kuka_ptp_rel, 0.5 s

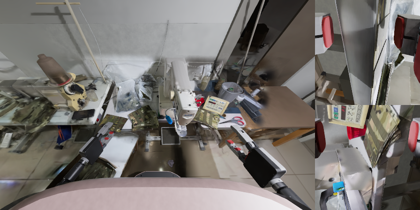R joints -160 85 -94 131 8 9 -102, 368 -465 117, 94 9 -34, -34 -3 -94, 106. L joints -59 -75 118 -79 -30 -33 -68, 483 363 -18, 93 -25 -27, 26 -7 96, 80. Torso joints 49. Base. Camera 81 -1 750, 64 0 -77, 0 -100 0

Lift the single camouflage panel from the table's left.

L: PTP_REL {A1 -0.51, A2 -0.32, A3 0.41, A4 1.80, A5 -0.01, A6 -0.83, A7 0.31}
L: GRIP(78.8)
